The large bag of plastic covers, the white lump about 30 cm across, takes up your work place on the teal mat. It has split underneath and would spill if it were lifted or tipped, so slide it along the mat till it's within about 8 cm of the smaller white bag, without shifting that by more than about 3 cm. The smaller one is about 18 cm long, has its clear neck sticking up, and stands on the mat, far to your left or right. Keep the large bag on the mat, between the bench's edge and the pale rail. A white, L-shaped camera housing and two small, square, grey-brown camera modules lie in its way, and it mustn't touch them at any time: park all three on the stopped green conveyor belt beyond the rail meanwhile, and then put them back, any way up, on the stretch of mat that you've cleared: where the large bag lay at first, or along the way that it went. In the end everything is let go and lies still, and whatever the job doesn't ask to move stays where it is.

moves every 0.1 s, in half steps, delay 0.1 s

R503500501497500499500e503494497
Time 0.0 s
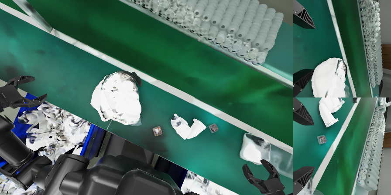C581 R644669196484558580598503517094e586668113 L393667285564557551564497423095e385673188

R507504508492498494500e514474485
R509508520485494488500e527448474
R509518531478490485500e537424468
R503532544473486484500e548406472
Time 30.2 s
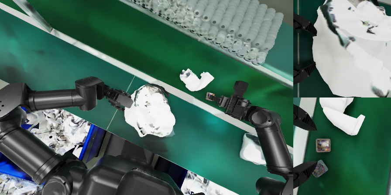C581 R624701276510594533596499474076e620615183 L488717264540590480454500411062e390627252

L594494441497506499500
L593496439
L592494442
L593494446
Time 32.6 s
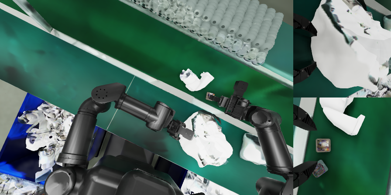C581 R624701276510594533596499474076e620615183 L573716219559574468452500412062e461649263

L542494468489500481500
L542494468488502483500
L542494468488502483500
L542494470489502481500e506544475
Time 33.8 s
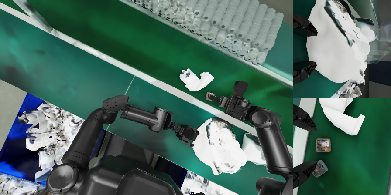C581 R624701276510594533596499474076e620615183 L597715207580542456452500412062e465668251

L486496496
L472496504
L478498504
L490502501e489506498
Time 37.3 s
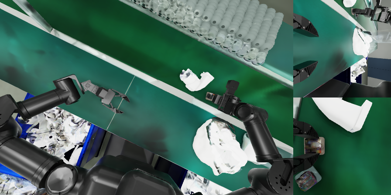C581 R625716281509594533596500472035e617621190 L485697259579540455451499413062e379635237

L493498509
hold
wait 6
R499476498
R499452498
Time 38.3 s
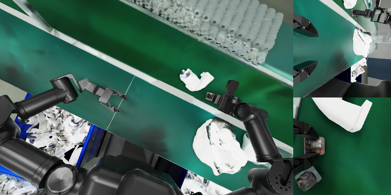C581 R625716281509594533596500472035e617621189 L483697260580540455451500413062e378635237

R475428477502490499490
R448420455502480499490
R418450430502470499490
R403476418502464499490
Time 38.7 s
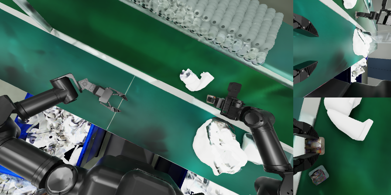C581 R618705274507594533598500481035e620617181 L483697260580540455451500413062e378635237

R396494405500462500490
R399494407502462499490
R399494407502462499490
R397494407500462500490
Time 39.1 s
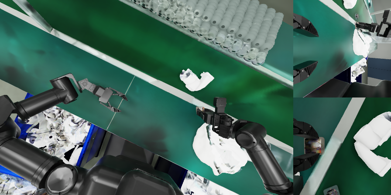C581 R597704255498594534600500507035e623618165 L483697260580540455451500413062e378635237

R397494407500462500490
R399494407502462499490
R401498406502460499490
R403502407502460499490
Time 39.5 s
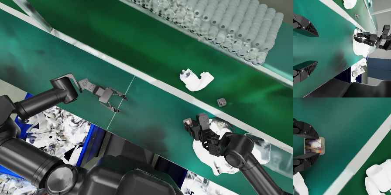C581 R576704235489594532594500534035e624620155 L483697260580540455451500413062e378635237

R431528431500474500490
R457554456500486500490
R482552479
R491542486
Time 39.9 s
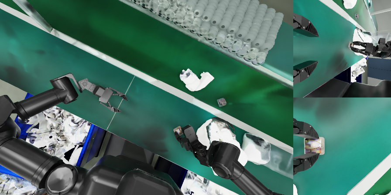C581 R564711224484594531588499548035e623622152 L483697260580540455451500413062e378635237

R499522498500500500526
R502510499498500501526
R504500505500500500522
R504498505501500497509
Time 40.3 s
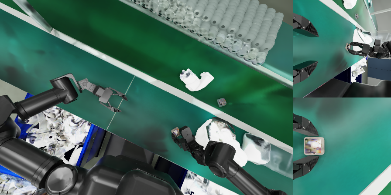C581 R563716222483594530587500549055e623623152 L483697260580540455451500413062e378635237

R503498503
R503498503
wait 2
R503476501
R503454501
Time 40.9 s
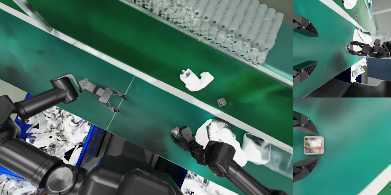C581 R563715222484594530587500549060e623623152 L483697260580540455451500413062e378635237

R531434521504502501500
R559426534504504501500
R594452556509508501500
R615480565509510501500
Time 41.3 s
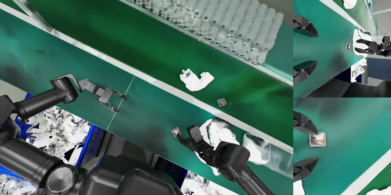C581 R571703226483593531588500548060e623621147 L483697260580540455451500413062e378635237

R623496560507512502507
R621498561507512502507
R621500559507512502509
R621502559507510502506
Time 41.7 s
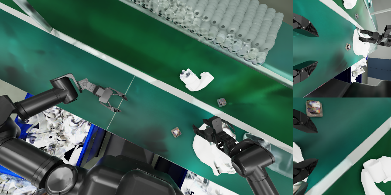C581 R595702239484591538591499542066e622621144 L483697260580540455451500413062e378635237

R620504557505510502506
R620504557506510504500
R620504557505510502506
R623506554505512502500
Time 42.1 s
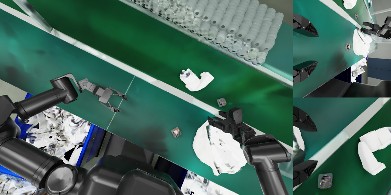C581 R619701252484589543593499537073e623621148 L483697260580540455451500413062e378635237

R614504553505510502506
R610506546504510501500
R583506536503508501500
R562506525503506501500
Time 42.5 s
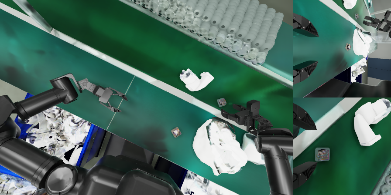C581 R641701262484587547595500532078e624620158 L483697260580540455451500413062e378635237

R532504512
R513504500
hold
hold
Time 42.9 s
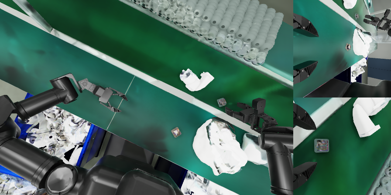C581 R647702265485586549596500530079e624620163 L483697260580540455451500413062e378635237

hold
R496520508
R495538515497498499500
R490556520
R490564527
R493556522498500501484
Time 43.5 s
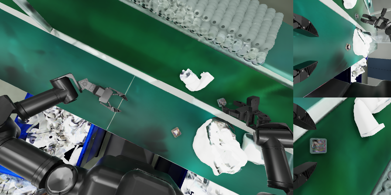C581 R645709269485586548595499531079e623622168 L483697260580540455451500413062e378635237

R495542517498500501484
R501520508500500500460
R500506500499500498460
R504498499499500498460
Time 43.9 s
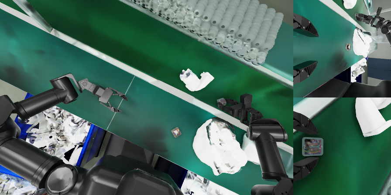C581 R644716272484587547595500531051e622625173 L483697260580540455451500413062e378635237

R500498500500500500476
R500500500500500500483
R500500500500500500483
R500478500500500500483
R500456500
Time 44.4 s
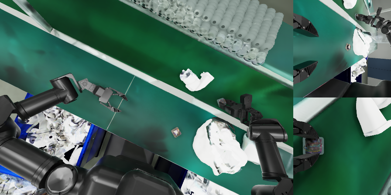C581 R644716271485587547595500531035e622624172 L483697260580540455451500413062e378635237

R472434493
R443424484503496501490
R407446476503490501490
R384476467503490501490
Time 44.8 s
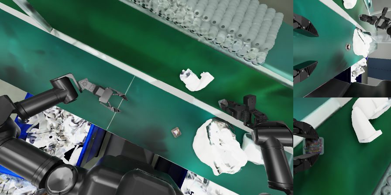C581 R637705268485587547595500532035e623620165 L483697260580540455451500413062e378635237

R370496457501488502490
R374496458501488502490
R373496460503488501490
R374498458502488499490
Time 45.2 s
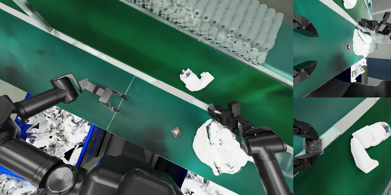C581 R613704259481587546592500538035e624620155 L483697260580540455451500413061e378635237

R374498456500488500490
R376496457501488502490
R381504458501488502490
R385514456500488500490
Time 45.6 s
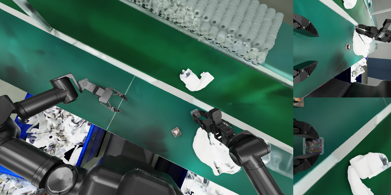C581 R588704251478586545589500545035e623621151 L483697260580540455451500413061e378635237

R420536467500492500490
R453554481
R481552490
R491542493
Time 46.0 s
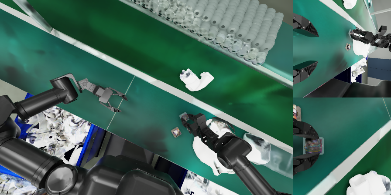C581 R574711246476586545587499549035e624622153 L483697260580540455451500413061e378635237

R502524499500500500525
R501512497498500501525
R500502500500500500522
R500502500500500500509
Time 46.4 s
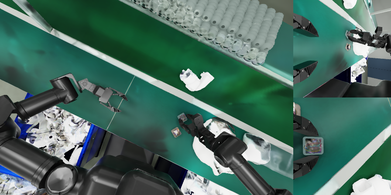C581 R574715245476586544587500549054e624623154 L483697260580540455451500413061e378635237

hold
hold
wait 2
R500478500
R500458500
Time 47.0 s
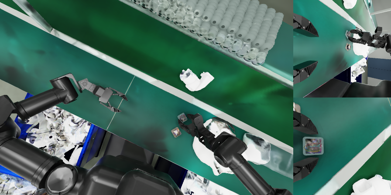C581 R574715245476587544587500549060e624623154 L483697260580540455451500413061e378635237

R510434522500506500500
R520422539500512500500
R543436572497532499505
R555458589493550498505
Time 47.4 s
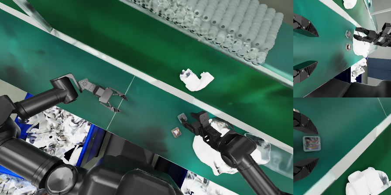C581 R576703250478587544591502541060e623620157 L483697260580540455451500413061e378635237

R563474599490556497508
R565478606491556499506
R566482608492556501508
R568482607491558499506
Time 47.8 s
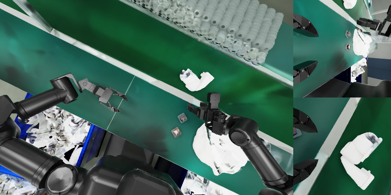C581 R589698269496591542600503502068e622616174 L483697260580540455451500413061e378635237

R569482603489558500508
R568484601489556500506
R563486594491552499507
R556488586491548499505
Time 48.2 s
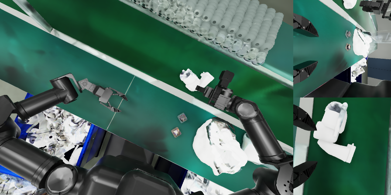C581 R601695290512594533592502462076e614614194 L483697260580540455451500413061e378635237

R546492564494538500505
R536494547496528499500
R521498522497514499500
R505498507
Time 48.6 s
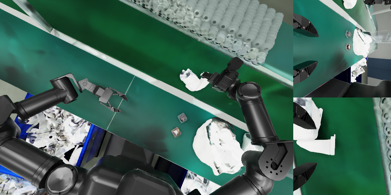C581 R609693302519595525580500441082e605614208 L483697260580540455451500413061e378635237

hold
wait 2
R504518501499502503500
R510536503499506503500
R513564508498506501500
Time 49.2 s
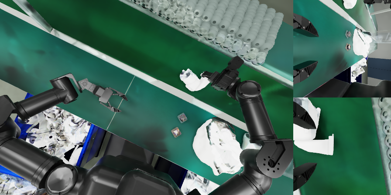C581 R610695303519595525579500439082e603616210 L483697260580540455451500413061e378635237

R515578514
R515576514500502500492
R515564512500502500492
R512550510500502500489
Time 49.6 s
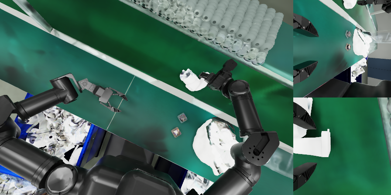C581 R613709306519595524578501438079e599623215 L483697260580540455451500413061e378635237

R509542507498502501493
R505520502497500499460
R502502499499500498460
R501496502502500499460
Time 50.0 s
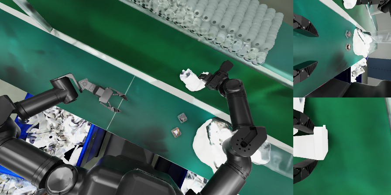C581 R614715307519595524578500437058e594627218 L483697260580540455451500413061e378635237

R504500499500500500468
R504500499500500500468
R504500501499500498468
hold
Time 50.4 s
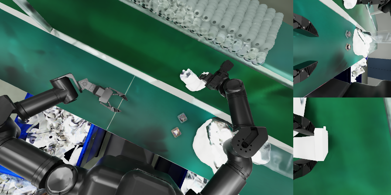C581 R614715307519595524578501437052e595627218 L483697260580540455451500413061e378635237

hold
hold
hold
R504476499
R504452499
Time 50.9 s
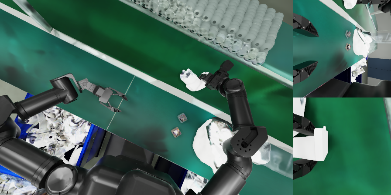C581 R614715307519595523578500437052e595626217 L483697260580540455451500413061e378635237

R474424488503492501490
R441406477503482503490
R399434460503466503490
R375470447503456503490
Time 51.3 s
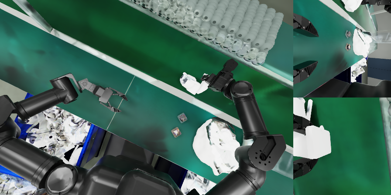C581 R609702302519595525582498443050e603619210 L483697260580540455451500413061e378635237

R363494432499452504490
R368494433501454504490
R370490434503456501490
R370492432501454502490
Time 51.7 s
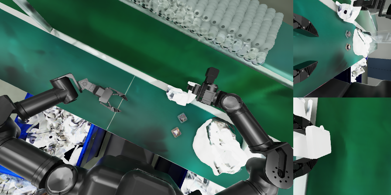C581 R584701288510595529596499472050e610615201 L483697260580540455451500413061e378635237

R370494432501454502490
R373494431501456502490
R376502432501454502490
R379512435503452501490
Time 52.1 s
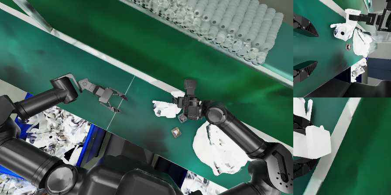C581 R560701274501595531600498503050e612615199 L483697260580540455451500413061e378635237

R415540452501468502490
R451564471499488503490
R480560486
R484550480494498502490
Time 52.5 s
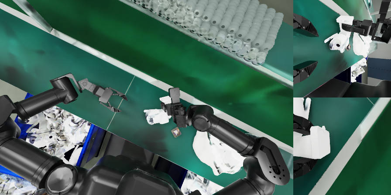C581 R547707269496594533598497520050e610618202 L483697260580540455451500413061e378635237

R500500500500500500490
R500500500500500500490
R501488521506500500490
R492504501
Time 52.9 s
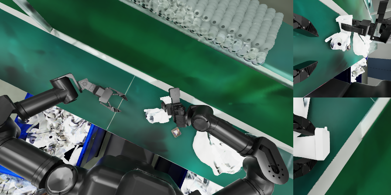C581 R548709270497594535598496519051e610619202 L483697260580540455451500413061e378635237

R495500498
R496498499
R496498499
R494500502496500501490
R494504502490500501490
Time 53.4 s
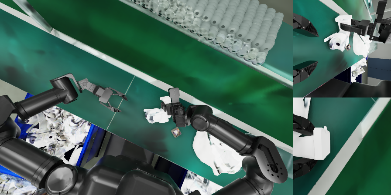C581 R548710269497594534598497519051e609619203 L483697260580540455451500413061e378635237

R498508507485500499490
R501510510482500496490
R501514510480500497490
R501516510480500497490
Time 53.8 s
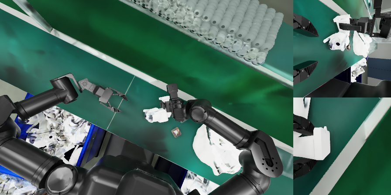C581 R547711270497597522598498520050e605618209 L483697260580540455451500413061e378635237

R503514508482500498490
R502512506485500499490
R503508503491502499524
R503506501497502499524
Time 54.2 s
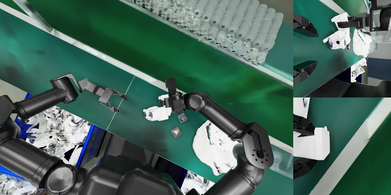C581 R547713271498599510598500520051e598617215 L483697260580540455451500413061e378635237

R502504499499500498522
R502500499500500500510
hold
hold
